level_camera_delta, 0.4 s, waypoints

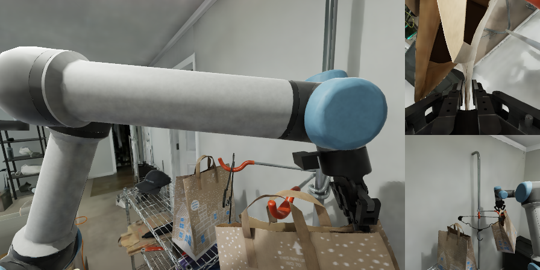R 288 233 289, 14 96 -22, 31 17 94, 13. Camera 525, 0 15 99, 100 3 0

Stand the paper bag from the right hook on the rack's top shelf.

R442475454493500495487
